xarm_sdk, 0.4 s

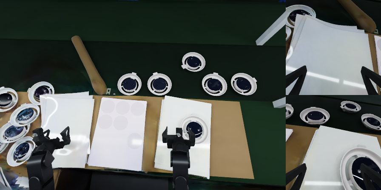R 408 -272 91, 85 -7 -52, 2 -99 16, 99. L 363 321 101, 81 13 -58, 20 -98 6, 99. Camera 304 -127 816, 35 5 -93, 6 -100 -3
right.set_servo_cartesian([407.6, -272.1, 91.5, 163.4, -57.1, 15.0])
right.set_gripper_position(845)
left.set_servo_cartesian([363.3, 321.4, 101.0, 173.9, -54.6, 16.4])
left.set_gripper_position(842)

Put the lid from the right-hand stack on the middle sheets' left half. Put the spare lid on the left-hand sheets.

right.set_servo_cartesian([387.8, -300.3, 92.7, 169.9, -53.1, 5.8])
right.set_gripper_position(844)
left.set_servo_cartesian([324.1, 371.6, 112.8, 175.7, -49.1, 19.9])
